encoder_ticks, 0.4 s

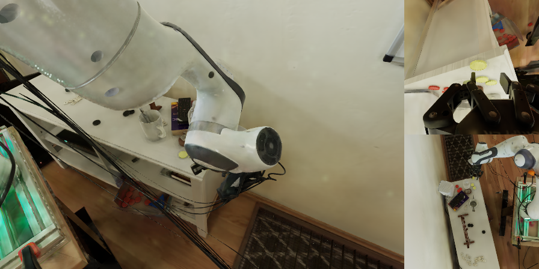R joints -67 62 26 -97 9 130 -133, 471 -270 30, 10 63 -77, -98 19 3, 50. Camera 182 -577 570, 50 52 -70, 69 -72 -4
1289,2749,2346,939,2146,3529,536,50

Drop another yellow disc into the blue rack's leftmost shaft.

1277,2772,2358,971,2155,3517,523,49
